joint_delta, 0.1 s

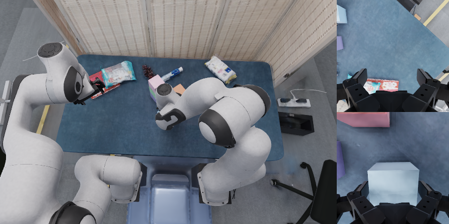R joints 18 16 18 -145 -14 160 56, 356 37 48, 0 0 -100, -79 -61 0, 85. L joints -3 -44 18 -147 13 104 105, 311 360 365, 1 0 -100, -61 79 0, 85. Camera -39 12 1123, 36 0 -93, 3 -100 0

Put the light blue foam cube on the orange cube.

R503507496503494504500460
